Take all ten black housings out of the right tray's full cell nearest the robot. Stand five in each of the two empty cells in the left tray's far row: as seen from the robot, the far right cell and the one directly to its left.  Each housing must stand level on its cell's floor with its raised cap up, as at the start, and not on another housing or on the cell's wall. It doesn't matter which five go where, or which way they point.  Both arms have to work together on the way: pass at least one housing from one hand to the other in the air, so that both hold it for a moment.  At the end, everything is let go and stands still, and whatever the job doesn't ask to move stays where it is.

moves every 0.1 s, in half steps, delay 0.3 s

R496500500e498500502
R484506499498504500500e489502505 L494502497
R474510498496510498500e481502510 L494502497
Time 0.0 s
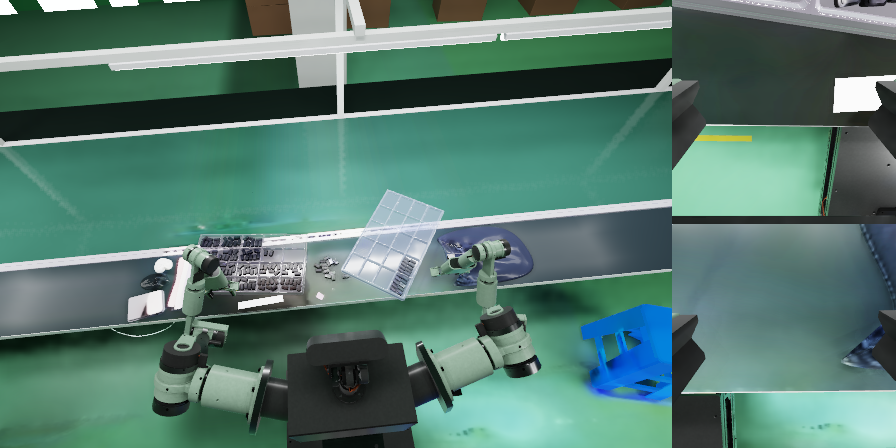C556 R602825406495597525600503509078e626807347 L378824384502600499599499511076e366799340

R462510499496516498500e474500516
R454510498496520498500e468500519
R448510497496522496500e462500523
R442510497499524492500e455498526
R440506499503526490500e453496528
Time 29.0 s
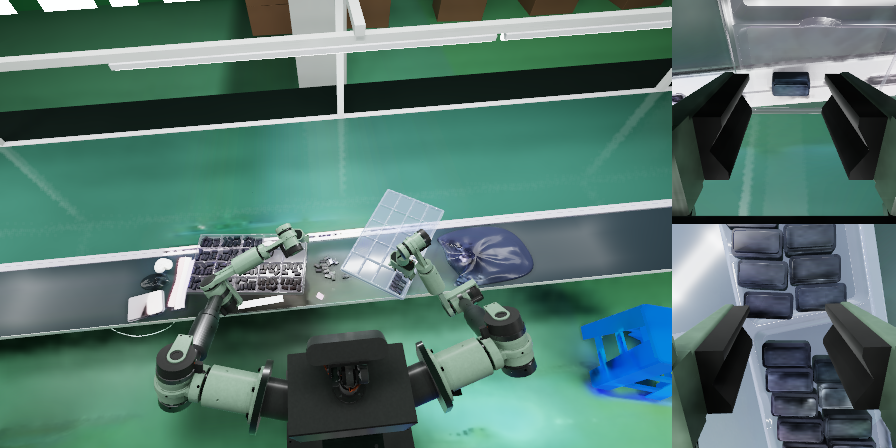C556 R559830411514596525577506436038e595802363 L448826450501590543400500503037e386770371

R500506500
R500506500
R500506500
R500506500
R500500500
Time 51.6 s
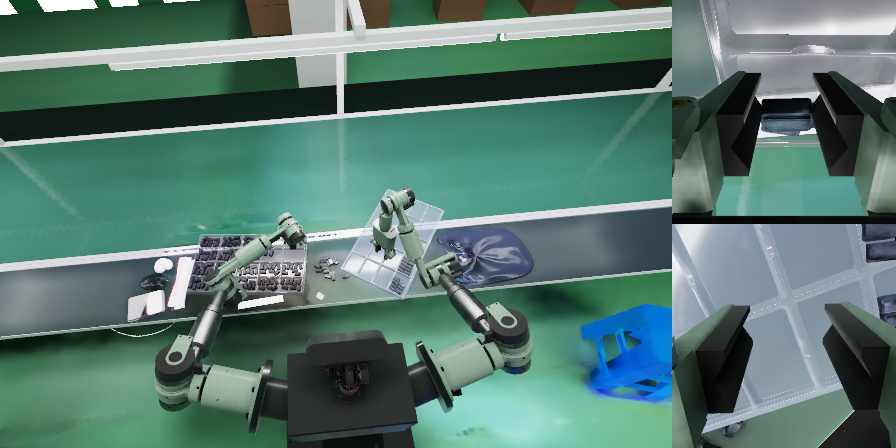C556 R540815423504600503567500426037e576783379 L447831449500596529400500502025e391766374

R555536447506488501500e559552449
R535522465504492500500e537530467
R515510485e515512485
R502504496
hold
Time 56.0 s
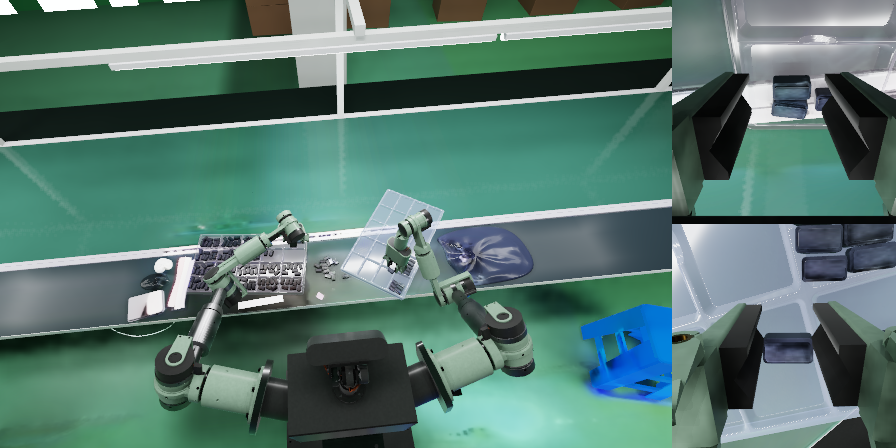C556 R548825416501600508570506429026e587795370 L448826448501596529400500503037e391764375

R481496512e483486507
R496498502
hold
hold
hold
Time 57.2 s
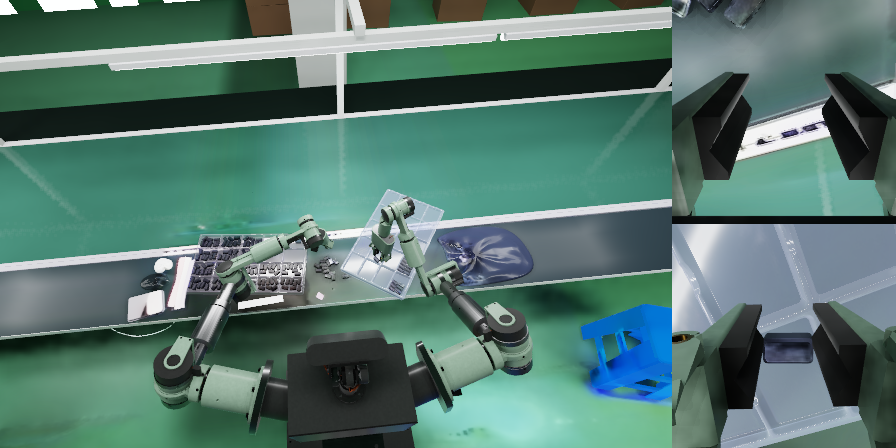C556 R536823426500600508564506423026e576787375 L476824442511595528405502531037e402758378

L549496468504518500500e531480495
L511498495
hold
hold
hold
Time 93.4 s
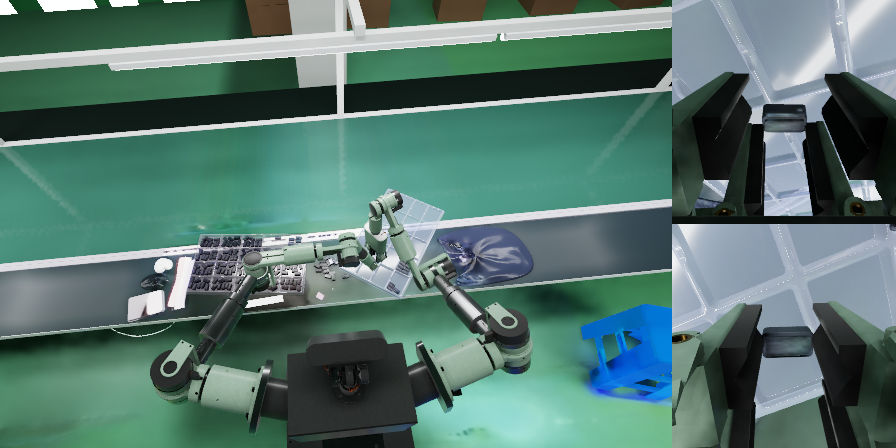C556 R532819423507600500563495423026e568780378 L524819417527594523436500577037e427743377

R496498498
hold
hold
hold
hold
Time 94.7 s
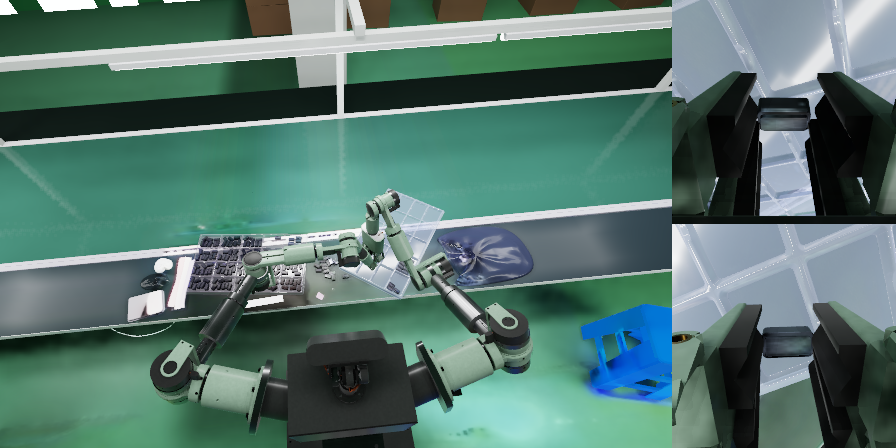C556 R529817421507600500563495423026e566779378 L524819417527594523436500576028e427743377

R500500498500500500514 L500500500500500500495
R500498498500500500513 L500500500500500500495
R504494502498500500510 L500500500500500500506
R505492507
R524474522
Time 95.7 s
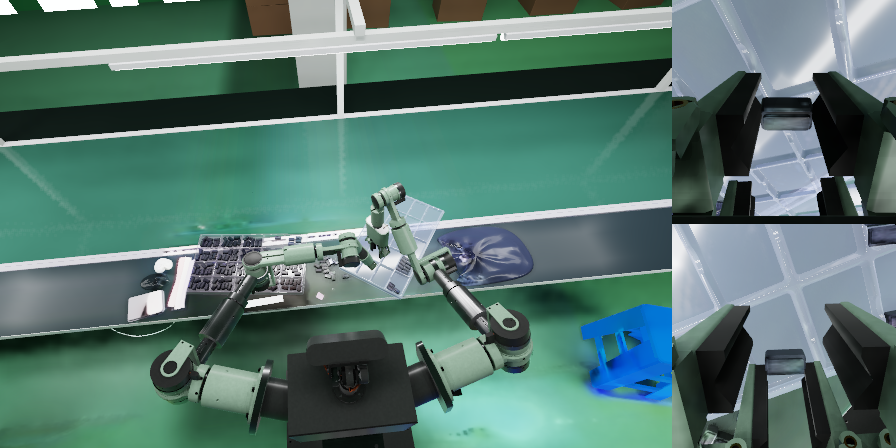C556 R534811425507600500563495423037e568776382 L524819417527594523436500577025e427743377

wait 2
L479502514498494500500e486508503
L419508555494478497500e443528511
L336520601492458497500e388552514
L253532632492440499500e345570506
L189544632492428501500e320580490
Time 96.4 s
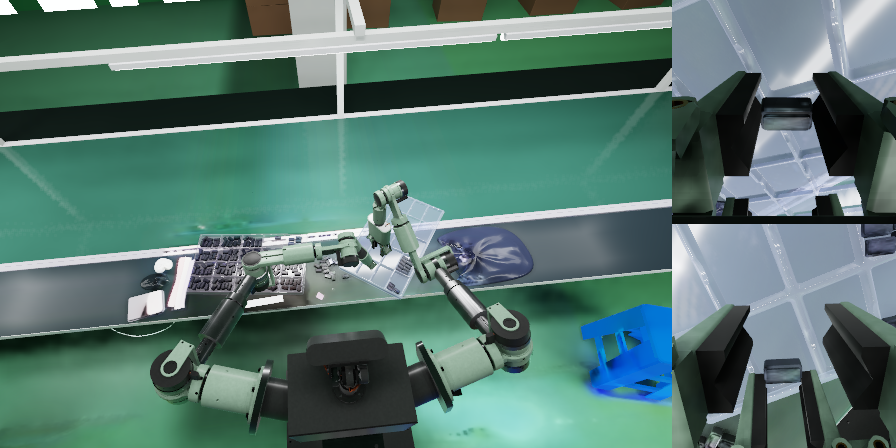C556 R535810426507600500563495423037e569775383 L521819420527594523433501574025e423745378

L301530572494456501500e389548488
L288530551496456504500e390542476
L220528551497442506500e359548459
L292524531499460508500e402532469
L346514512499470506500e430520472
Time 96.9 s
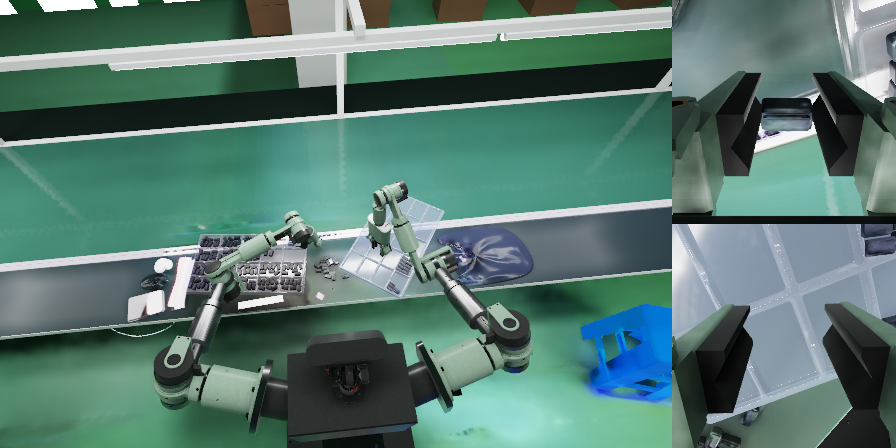C556 R535810426507600500563495423037e569775383 L466826446514595527407504537025e393758378

L371508506500474504500e442516475
L417506502500484504500e465508485
L486502499
hold
hold
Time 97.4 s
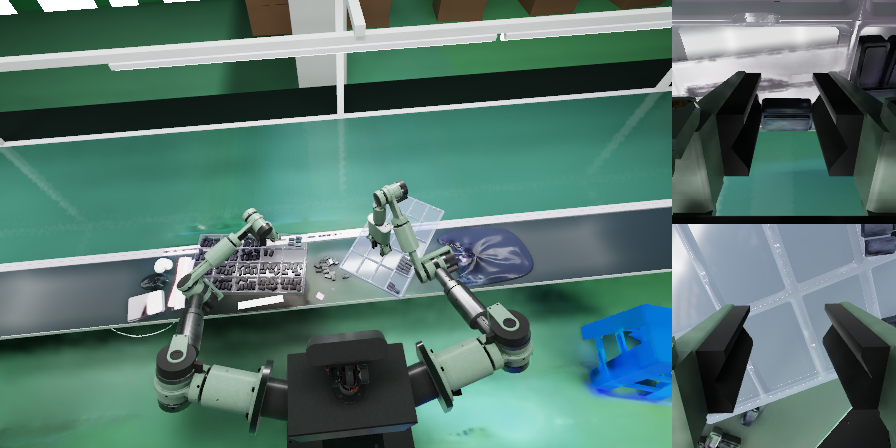C556 R535810426507600500563495423037e569775383 L415831453500596529400499502025e369766370

hold
R504504496e506510497
R513516487504496502500e517528488
R527532472506492505500e533552473
R538546455506490505500e544570460
R547552444506490505500e553576451
R550552432506488503500e557576443
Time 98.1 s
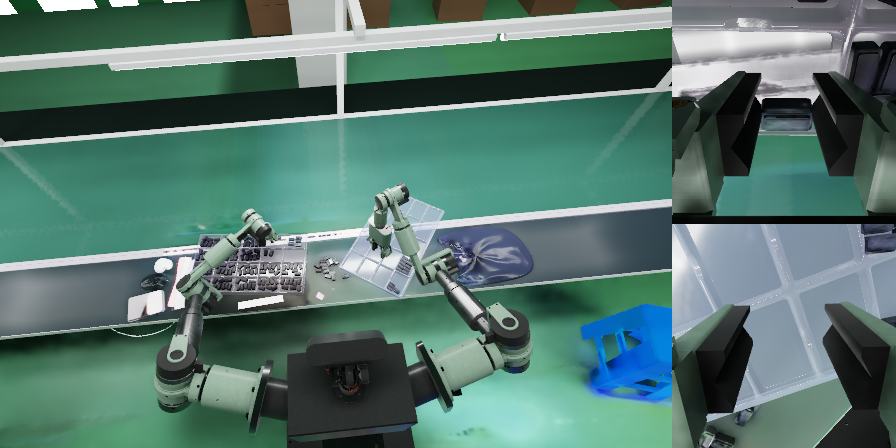C556 R536812424506600501565498424037e571779381 L415831453500596529400500501025e368766370

R551546428508486503500e558572439
R547540430508486503500e552562440
R538530441504490500500e541546452
R523518464e525526470
R509508487e511510487
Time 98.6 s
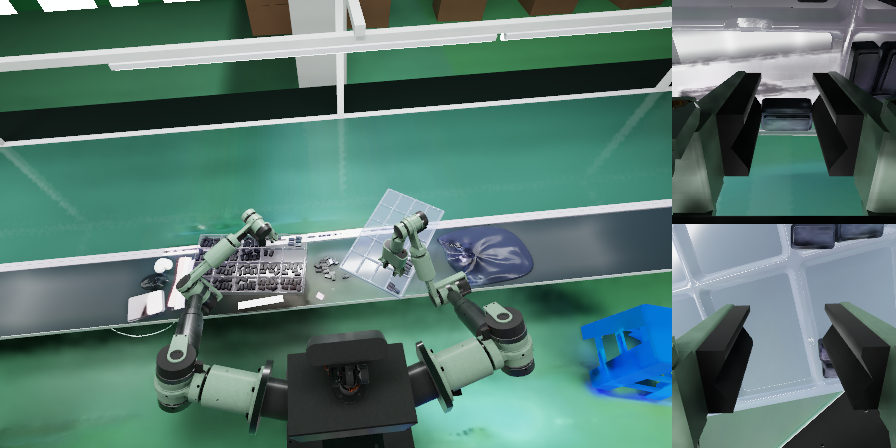C556 R548824408501600509573505432037e584796368 L415831453500596529400500501025e368766370

hold
hold
hold
hold
R498510498502498500500 L502510500
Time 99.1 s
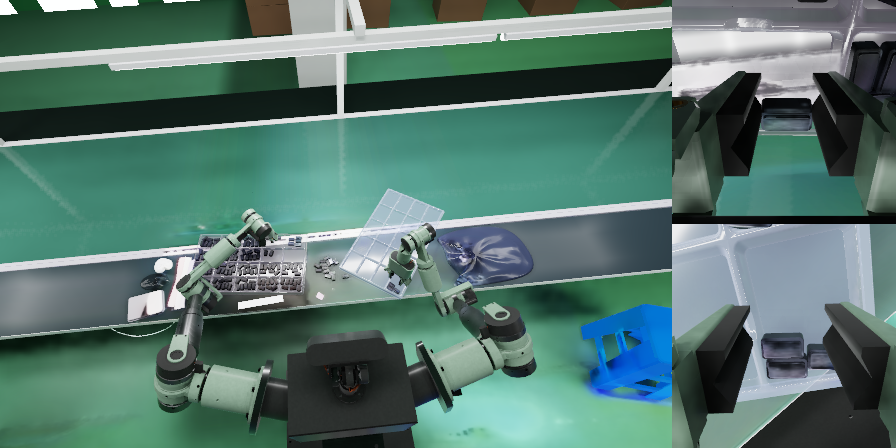C556 R552827402501600510575505435037e589802362 L415831453500596529400500501025e368766370

R494520497502496500500 L502520500
R496520496 L500520500
R496516498 L498516500
R498512498 L500512500
R498510498 L500512500
R496506496 L500508504
R495502493 L499504506
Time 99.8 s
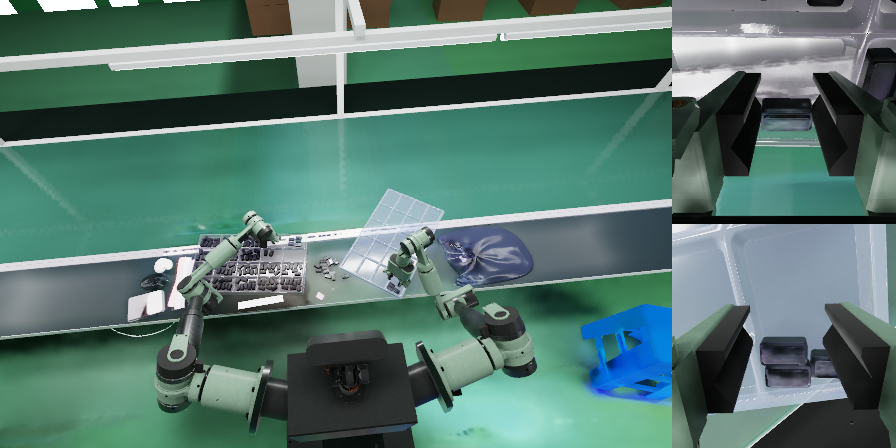C556 R552831401501599511577506436037e590804360 L415834453501596529400500501025e368767369

R498500496500500500495 L500502504
R500502500500500500495
R500502500500500500491
R500500500500500500491e507498507
R500500500500500500491e507496507 L502500500500502500514
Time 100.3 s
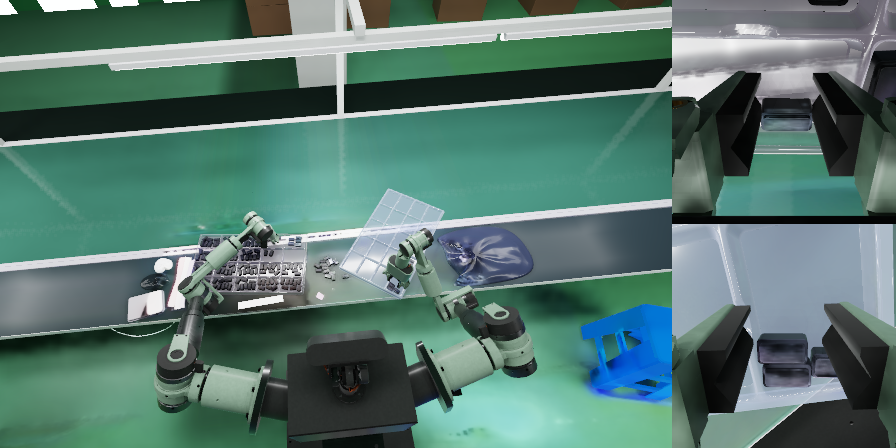C556 R551832401501599511577506436034e590804359 L415836454501596529400500501025e369768369

R500500500500498500491 L500500500500502500505
R500500500500500500495 L500498500
R500500500500500500495 L500494498
R500496500500500500495 L500488496
R500494500500500500506 L500484496
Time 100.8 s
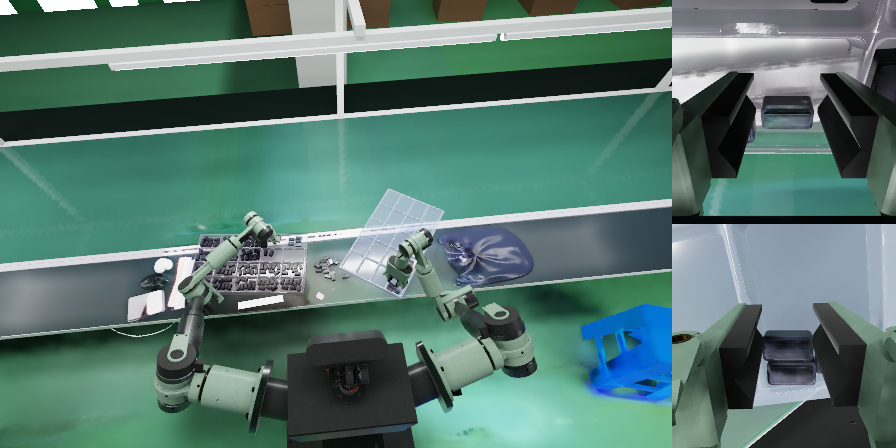C556 R550832400501599511577507437026e591804359 L415836454501596529400500502032e369768369

R500492500 L500484496
R500492500 L498486496
R500494500 L500488496
R500476500 L501472492500500500508
R500458500 L499452486500500500508
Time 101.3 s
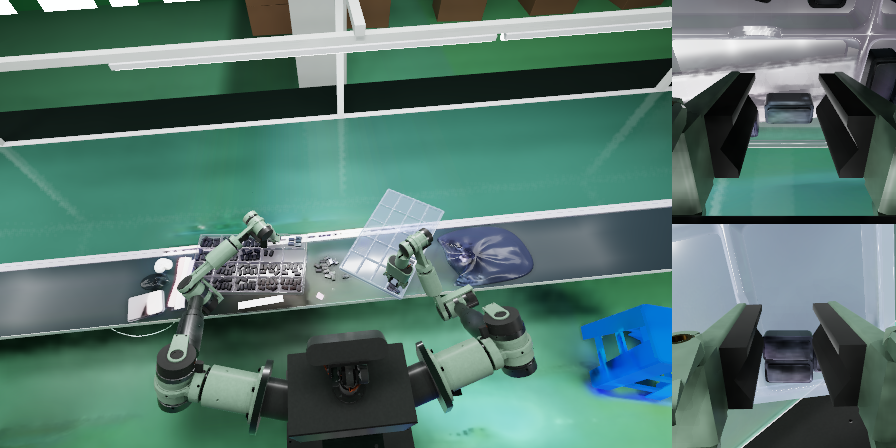C556 R551831400501599511577506437026e590804360 L416833453500596529400500502031e368767369

R498470502 L499466492500500500506
R498492502e507492513 L500490498
Re509496507
hold
hold
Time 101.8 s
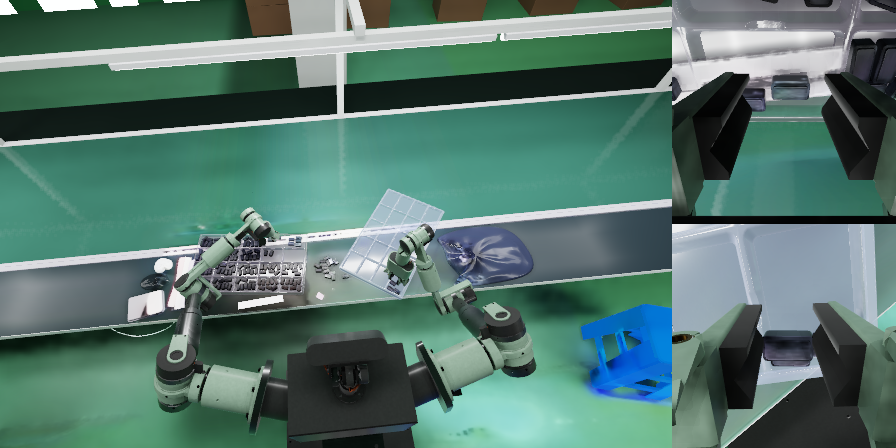C556 R550825400501599511577506437026e589801363 L416826451501596529400500503037e367765370

hold
R493498513500504502500e493494507
R474494548498510502500e476480522
R452490582498516504500e456462538
R439486601498520504500e444450545
R441488599498520502500e442446543
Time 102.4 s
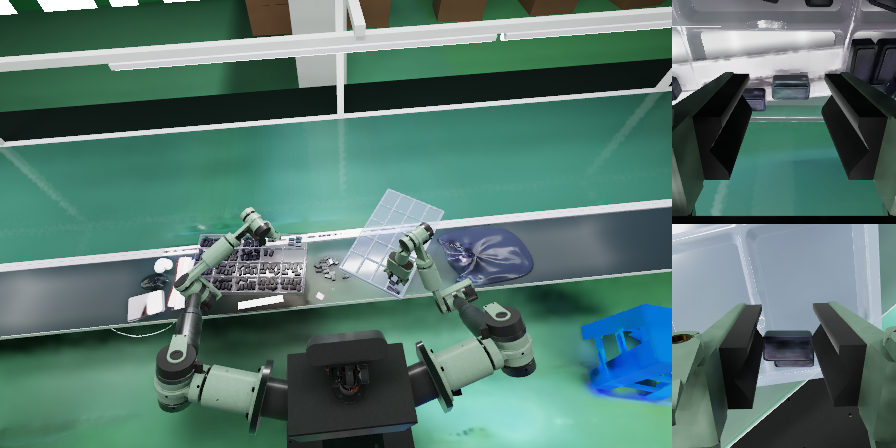C556 R550826403501599510576506435026e588799365 L416826451501596529400500502037e367765370

R450490582498514502500e451450536
R469494549500508500500e468468521
R486496519e487486509
R496498504
hold
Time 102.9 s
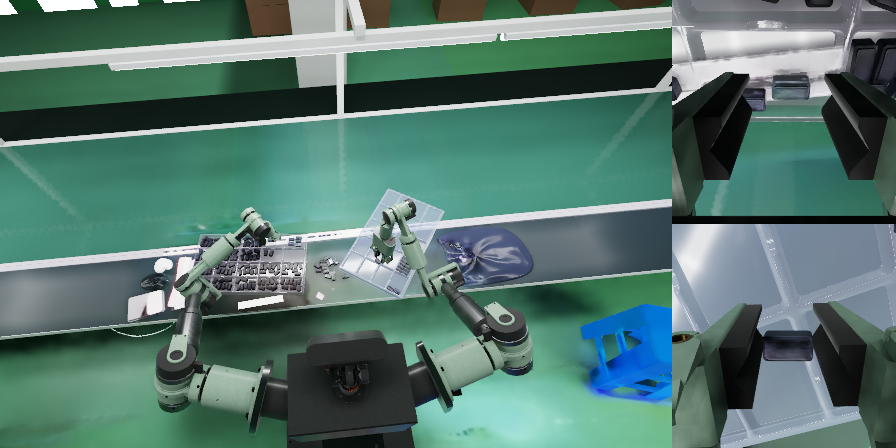C556 R537823425500600508565506424026e577789374 L416826451501596529400500502037e367765370

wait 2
L536500499500506498500e515496507
L633498494500526496500e560486526
L747492476501550492500e617470543
L826480448501568490500e660452549
L704484461503542494500e604466528
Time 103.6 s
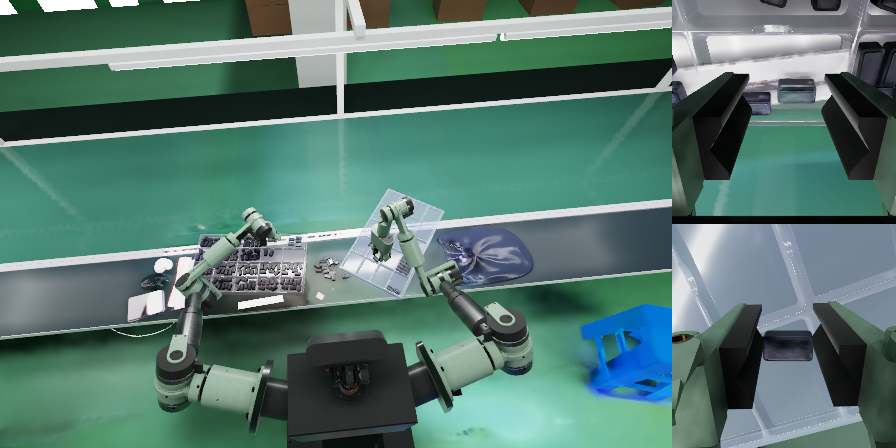C556 R536823427501600508564506423026e575787375 L422826451502596529400500506037e371764371

L704480438504544496500e611458518
L764478400508562501500e660436513
L692476421504542498500e614454504
L641484429506534503500e595458495
L650490415508540503500e606452488
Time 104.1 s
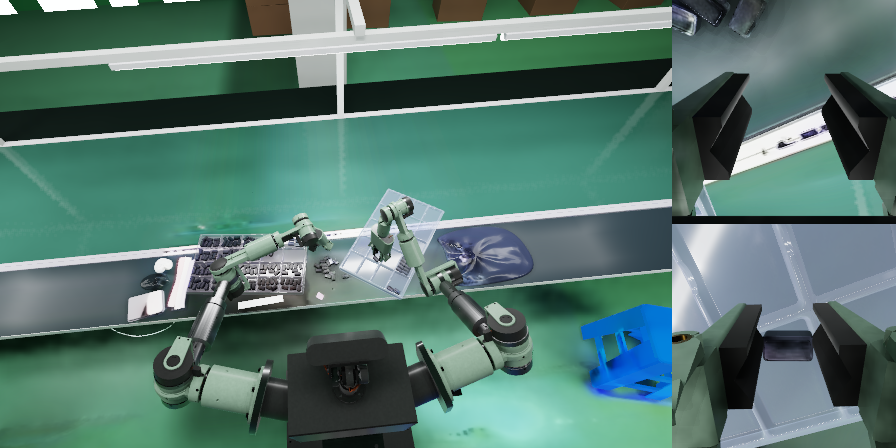C556 R536823427501600508564506423026e575787375 L487823437520595525415504553037e401754379

L628486423506532501500e584462486
L545494472504512500500e535484493
L508498497
hold
hold
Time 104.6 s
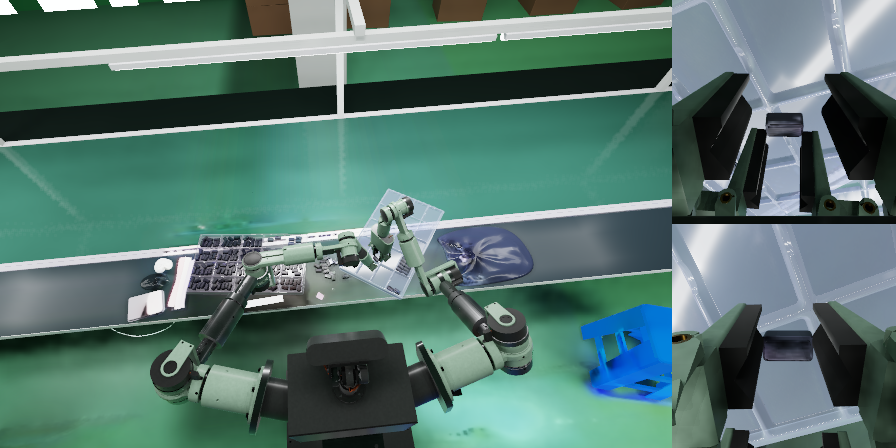C556 R536823427501600508564506423026e575787375 L524819417527594522436500577037e427743377

hold
R491488489
R482476478
R478474478
R476476480
R481482484
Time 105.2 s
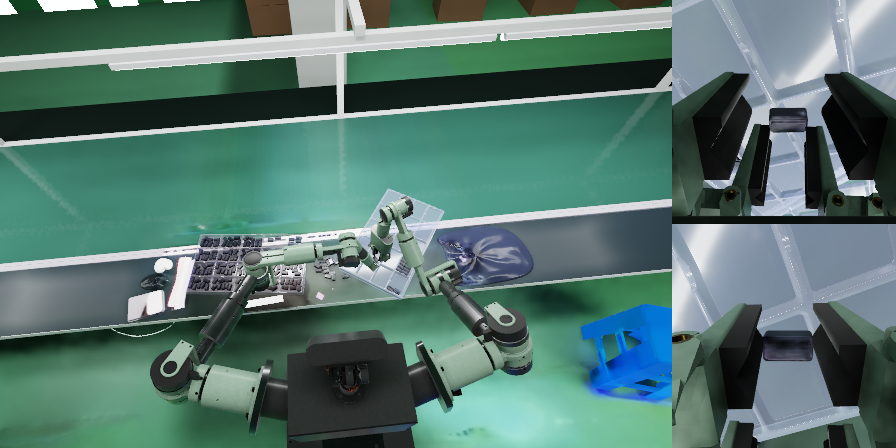C556 R535822425501600508564506423026e574787375 L525819417527594522437500577037e427743377

R489488491
R494494495
R496496498
hold
hold
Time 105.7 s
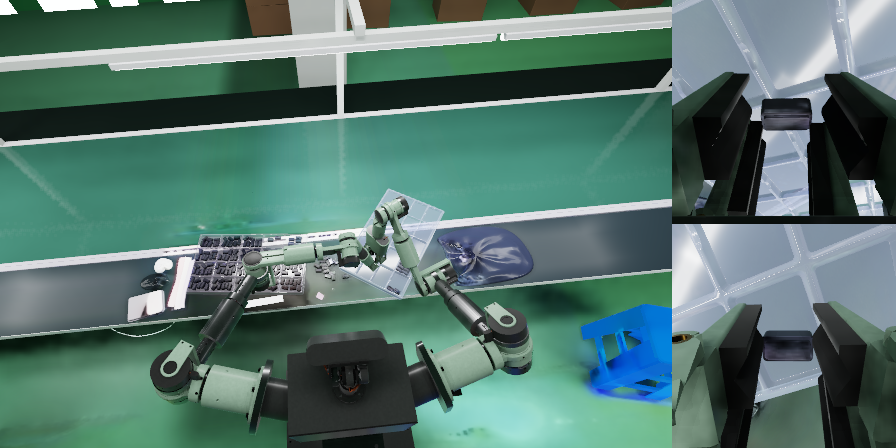C556 R530817421501600508564506423026e570785375 L525819417527594522437500577037e427743377

hold
hold
R500498498
hold
R500498498
R498498498
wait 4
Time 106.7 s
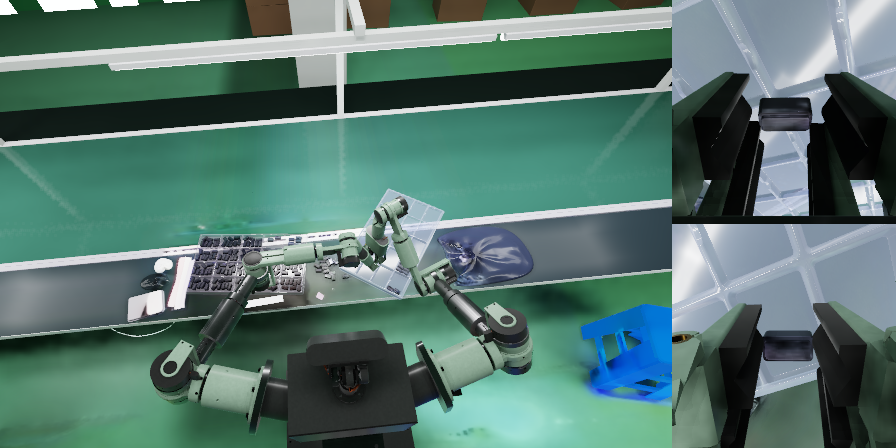C556 R530816421501600508564506423026e570785375 L525819417527594522437500577037e427743377

L500500498500500500495
L500500498500500500495
L500500500500500502495
L500500500500500502491e504490500
L500500498500500500495
L500500500500500500491
L500500500500500500491
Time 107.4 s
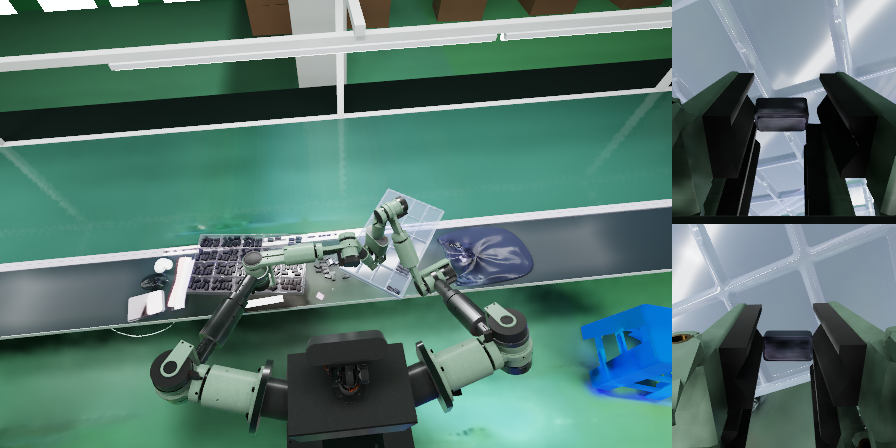C556 R530816421501600508564506423026e569785375 L525819417527594522436500577031e428743377

L500500500500500500495
R500498500498500502514 L500500500500500500495
R502498500498500502513 L500500500500500500495
R504496502500500500510 L500500500500500500506
R505492507
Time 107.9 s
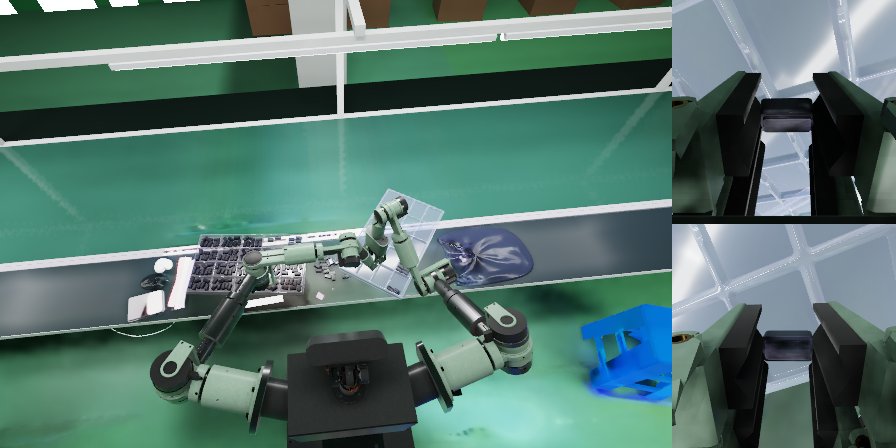C556 R530816420500600508564506423027e570784376 L525819417527594522436500577025e428742377

R526474522
R545458538
R532472527
R509492509
R500500500
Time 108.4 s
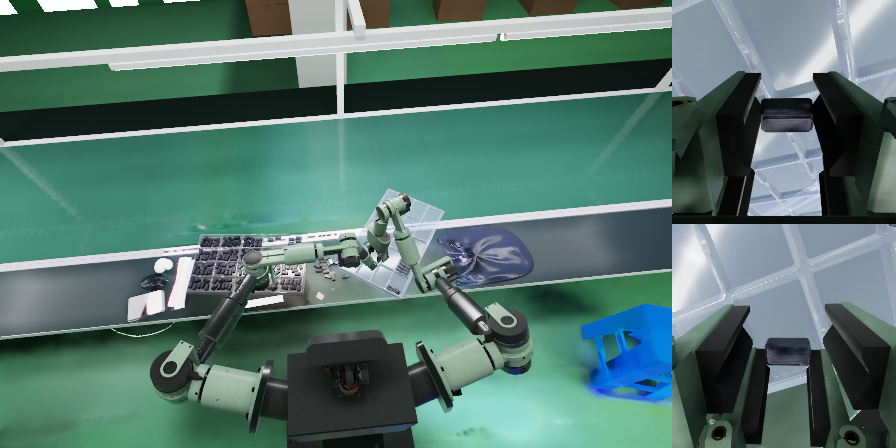C556 R533812423500600508564506424037e570783378 L525819417527594522437500577025e428742377

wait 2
L481502514498494500500e488508503
L423506553494476499500e449526509
L345514596492456499500e402548513
L270528621490440501500e361566509
L210540622488430503500e340574495
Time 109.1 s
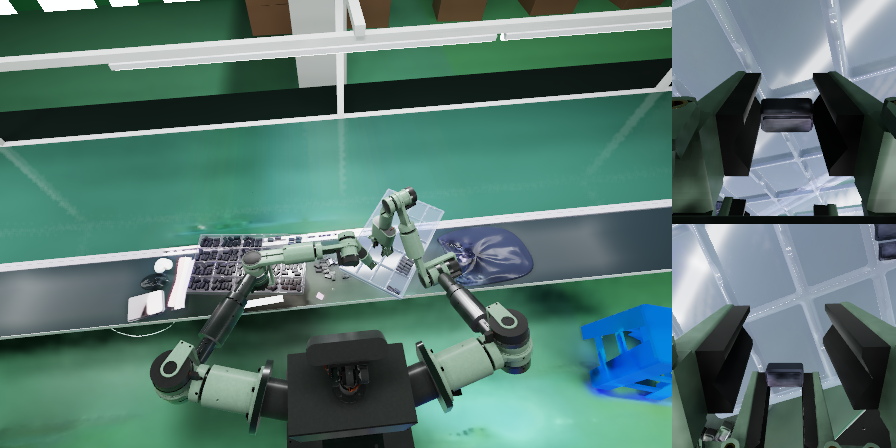C556 R536809426500600508564506423037e573780381 L521819420526594523433501575025e424744378

L176544599489426505500e335572479
L305528548493456505500e403542483
L321526524493462505500e420532479
L293524519495454506500e406534469
L320522512495462510500e424526473
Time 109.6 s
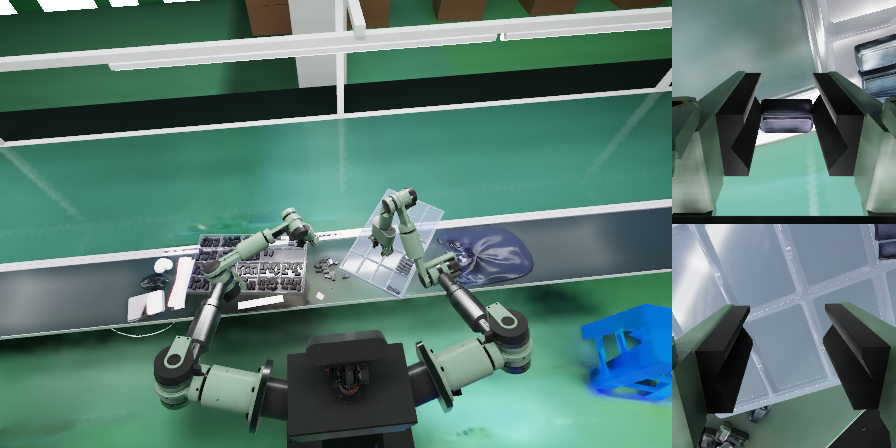C556 R536809426500600508564506423037e573780381 L457827448510596525404503527025e390759377

L430510500498486504500e473510489
L488502501
hold
hold
hold
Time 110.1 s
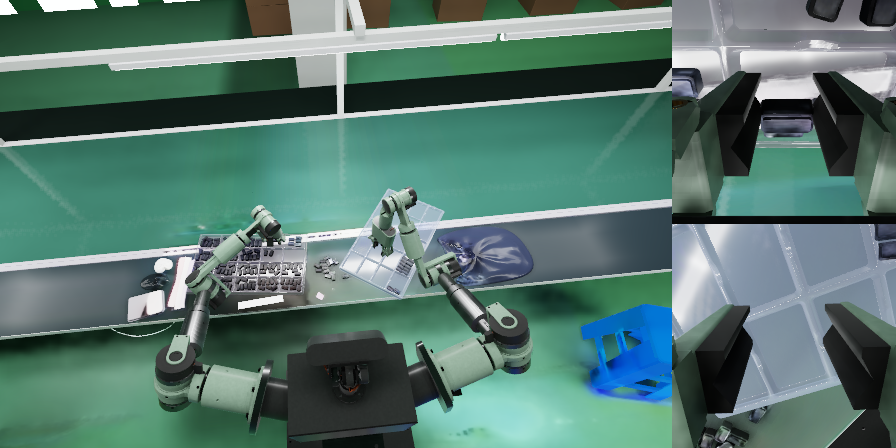C556 R536809426500600508564506423037e573780380 L423830450500597523400500502025e375764373

R509508489e507510495
R532530459498494496500e524536478
R559556423497486492500e546566458
R578570395495482489500e562582439
R583570381493480487500e565580432
R574558390493482489500e556566435
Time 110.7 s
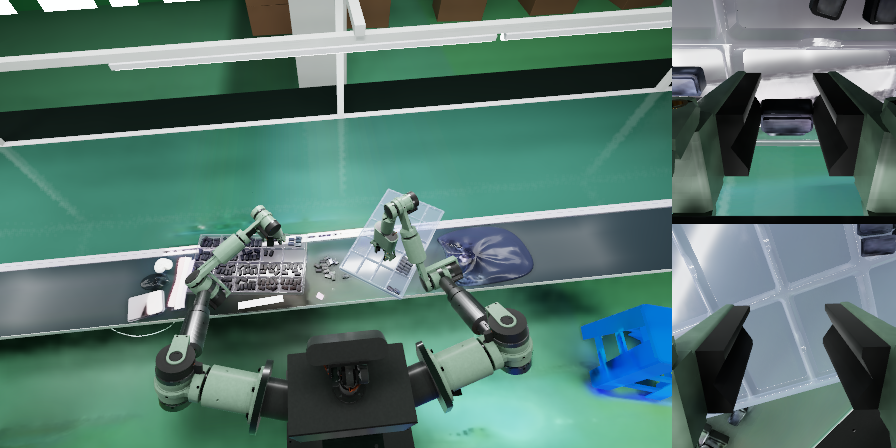C556 R540814420501600507567505426037e576785377 L423830451500597523400500502025e375764373

R549538426497488494500e538542455
R521516470e516516481
R505502494
R500500500
hold
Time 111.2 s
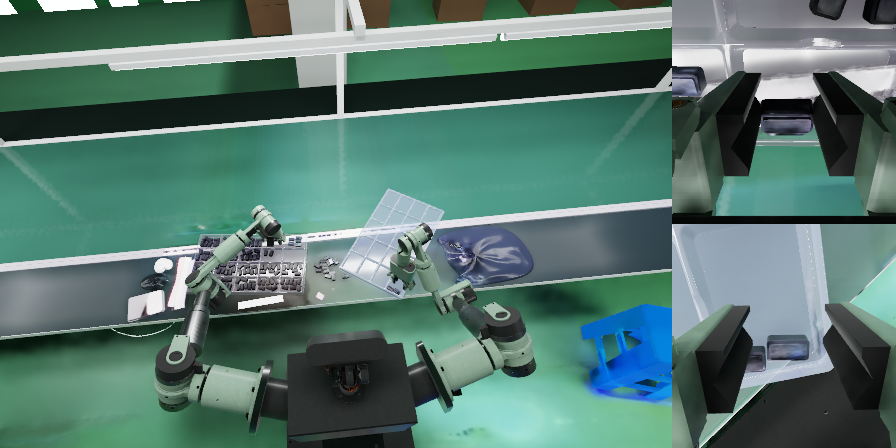C556 R556827395509600504577495436037e589801363 L423830451500597523400500502025e375764373

hold
R498510496500506500500 L500510500
R497522492500510500500 L498520502
R497520494500506500500 L498522502
R498516496 L500518502
R498512498 L500514502
R498510498 L500512500
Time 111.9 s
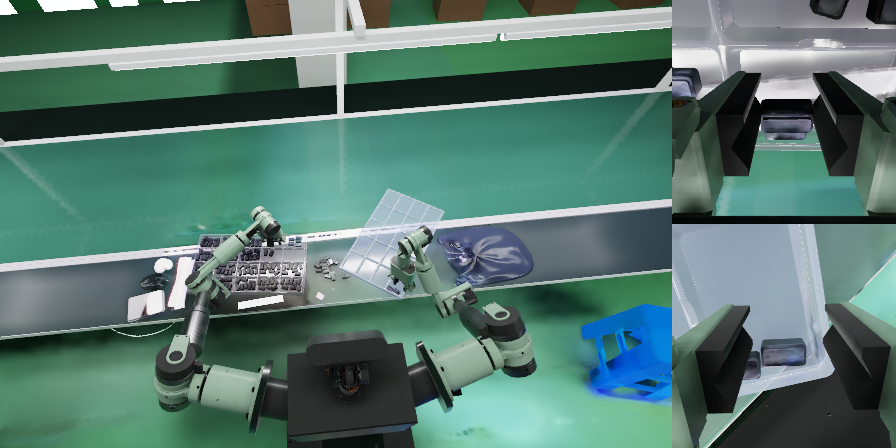C556 R557830395509599504574496433037e589803361 L423832451501597524400500502025e375765372

R496506496 L500508504
R495502493 L499504508
R496500496500500500495e505498507 L500502504
R500502500500500500495e509496509
R502502502500500500491
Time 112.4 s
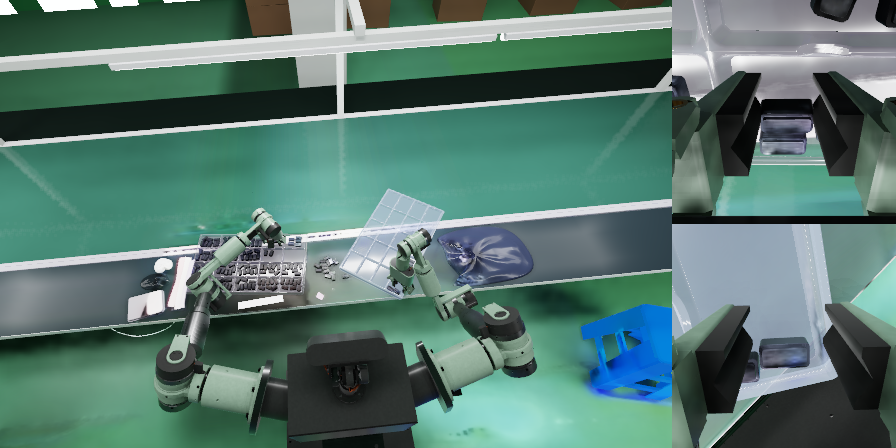C556 R556832394509599504574496433037e590804359 L423836452501597523400500502025e376766372

R500500502500500500491
R500500500500500500491 L500500500500500500514
R500500500500500500491 L500500500500500500505
R498500502500500500495 L500498500
R498500502500500500495 L500494500
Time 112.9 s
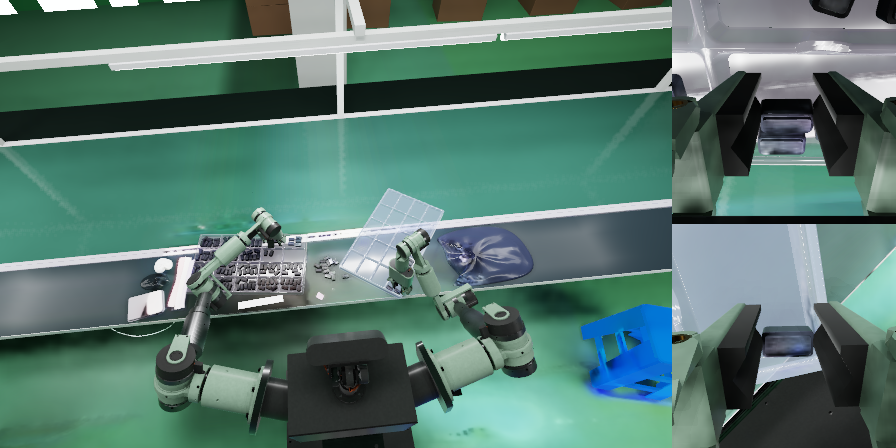C556 R555832393509600503574496433026e590804360 L423836452501597523400500502026e376766372

R500498500500500500495 L500488498
R500494500500500500506 L500486496
R500492500 L500484496
R500492500 L500484496
R500494500 L498488498
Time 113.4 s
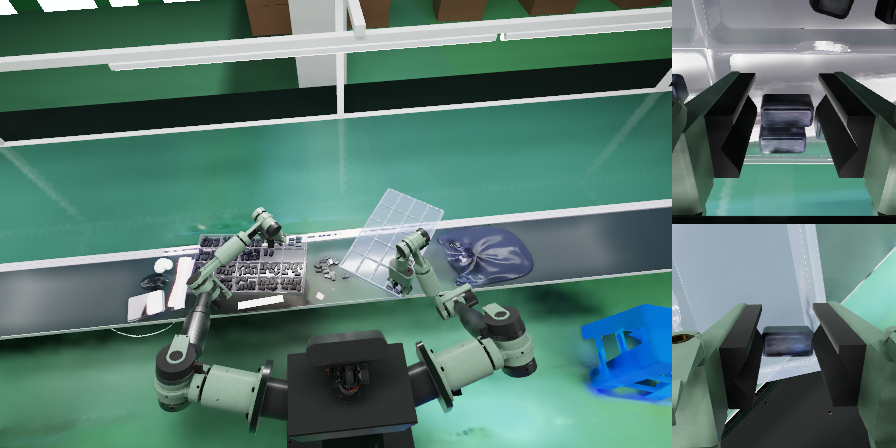C556 R555832393509600503574495433026e590803360 L423835452500597523400500502031e376766372

R500476500e502486522 L499472494500500500508
R500458500e497476536 L499452488500500500508
R500470502 L501466494500500500507
R500490502 L500490500
hold
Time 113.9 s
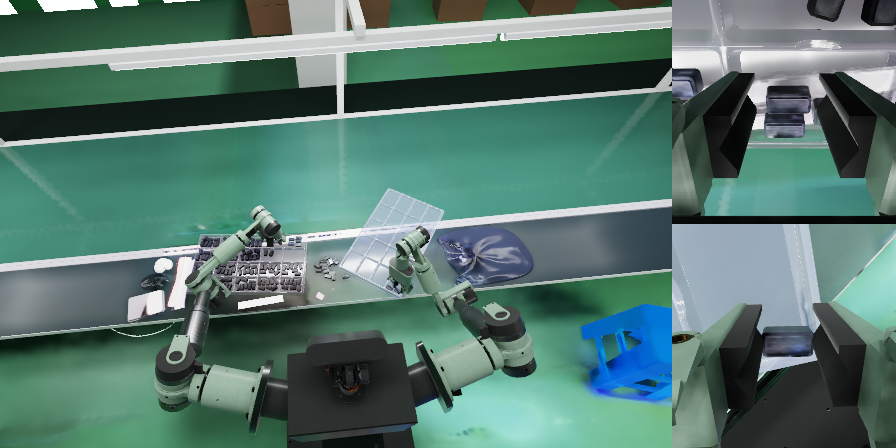C556 R555828393509600503574495433026e590802362 L423829450500597523400500502034e375764373

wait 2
R493500507500502500500e496498504
R481498532500506502500e485488513
R464494559500508504500e472476526
R451490580500512504500e459462534
R445488591498512504500e450454540
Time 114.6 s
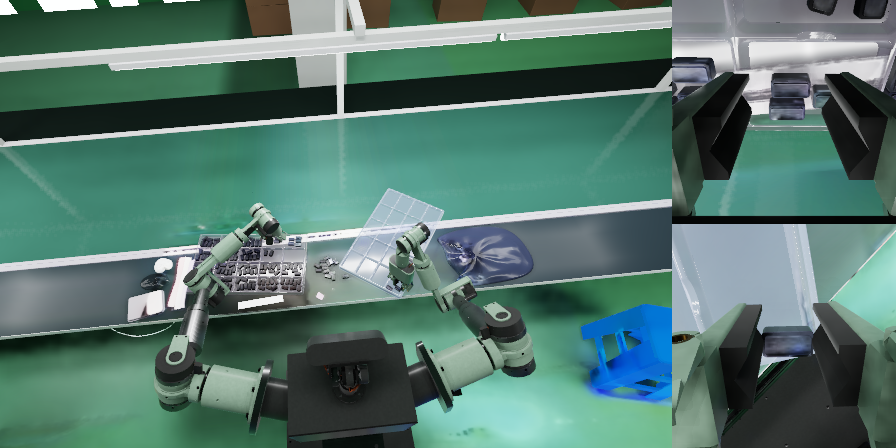C556 R554826395509600503573495432026e588799366 L424826450501597524400500502037e375763373

R445488591498512502500e448448539
R448490584498510500500e451448536
R455494572500508500500e457452530
R467494553e468462521
R481496530500502500500e481476512
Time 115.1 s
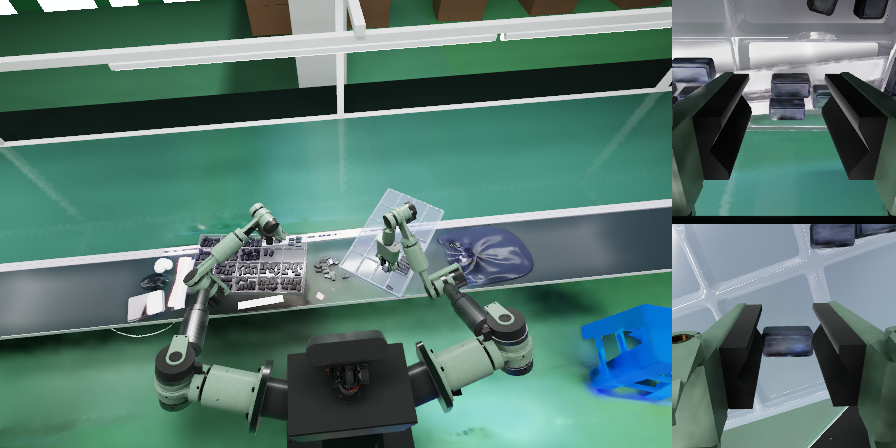C556 R542824416507600500566495425026e578789374 L424826450501597524400500502037e375763373

R491498511e491488507
hold
hold
hold
hold
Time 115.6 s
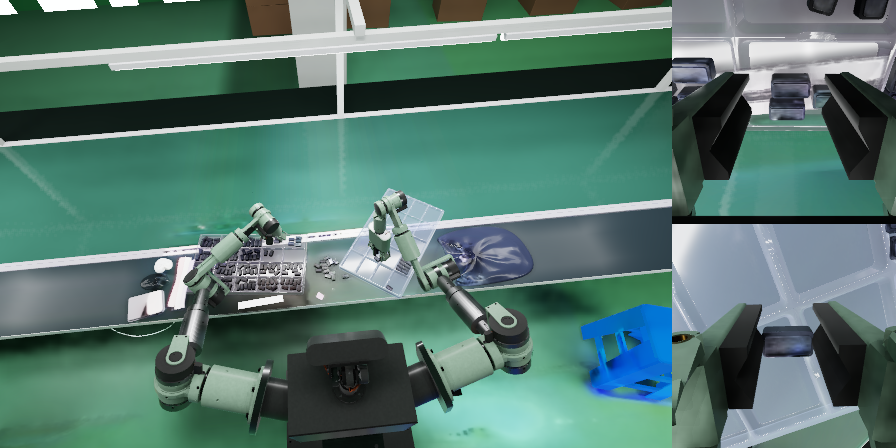C556 R536823426507600500564496423026e572782379 L424826450501597524400500502037e376762374

L532498499500508498500e514496505
L621494493502526496500e552484519
L727486477505548492500e604468532
L800478449507566491500e642454533
L823472415511574493500e661442523
L808472388512574495500e664434509
L760476379512566497500e649436494
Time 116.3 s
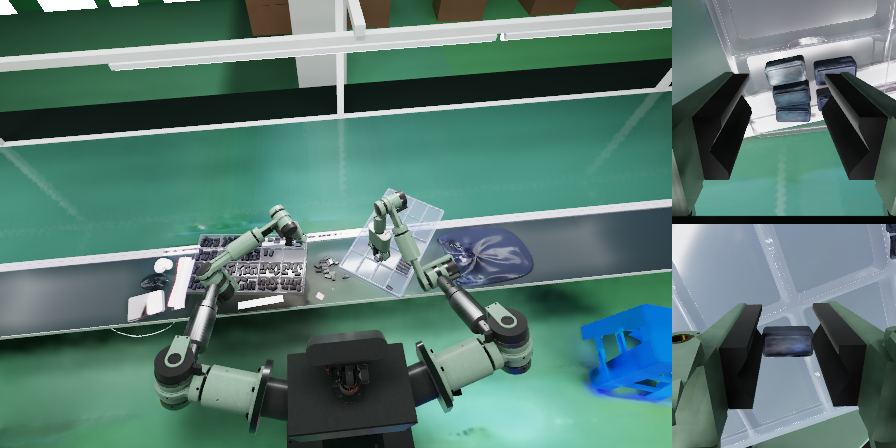C556 R536823426507600500564496423026e572782379 L455825446510597524404503527037e389758377

L693484393510552501500e620448485
L613492430506532501500e576468487
L543496474504512500500e527486494
L509498495
hold
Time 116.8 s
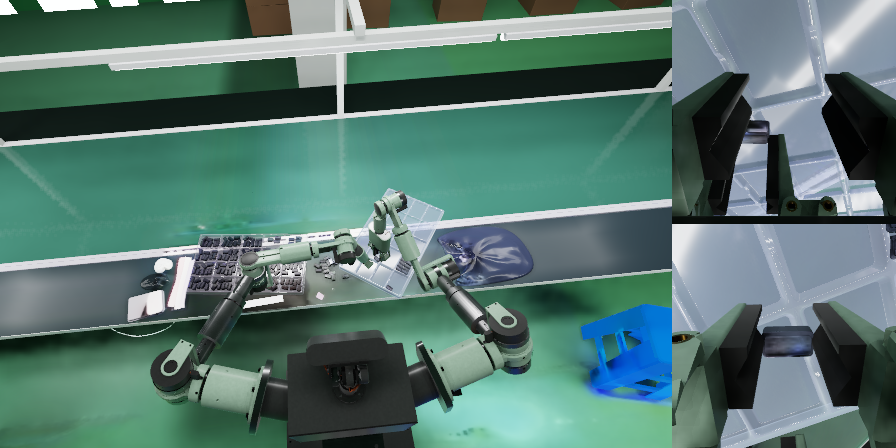C556 R536823426507600500564496423026e572782379 L522819419527594522434501575037e425744378

hold
hold
R489490491
R476480482
R474476480
R476476480
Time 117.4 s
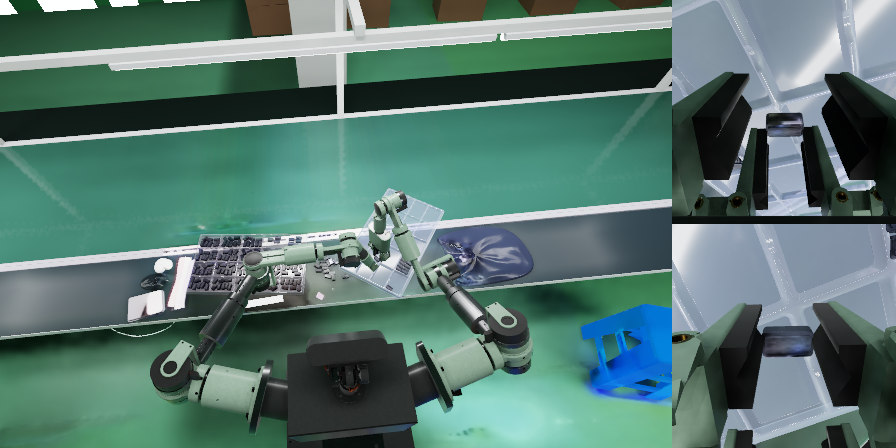C556 R536823426507600500563496423026e572782379 L525819417527594522436500577037e428743377

R481482486
R487488491
R494494495
R496496496
hold
